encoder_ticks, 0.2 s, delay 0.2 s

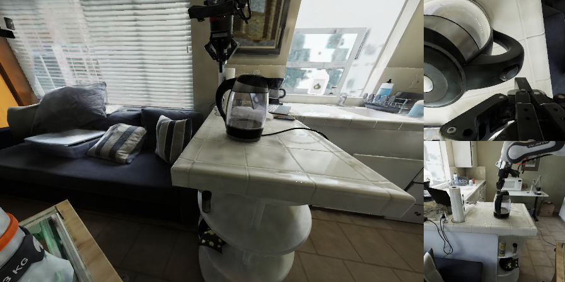R joints -16 2 15 -100 2 114 -11, 625 -9 261, 22 4 -97, -15 99 0, 0. Camera 116 -319 228, 75 51 -43, 57 -82 3
1862,2067,2219,908,2065,3340,1925,0

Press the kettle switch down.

1862,2086,2215,902,2054,3353,1935,0
